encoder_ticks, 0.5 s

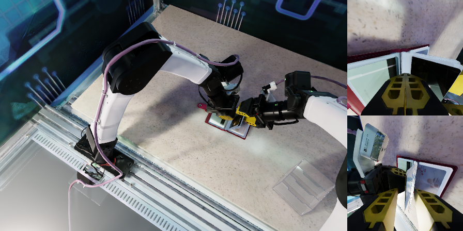R joints 26 118 79 -33 -43 26, 341 -13 62, -9 71 -70, 9 -69 -72, 33. L joints -31 117 72 -22 28 -44, 338 16 17, 5 -56 -83, 11 -82 56, 0. Camera -83 -10 705, 41 25 -87, 52 -85 0
2339,3387,2950,1670,1561,2340,33,1701,3381,2863,1796,2361,1552,0

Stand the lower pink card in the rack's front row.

2330,3373,2953,1645,1572,2340,34,1701,3381,2863,1796,2361,1552,0
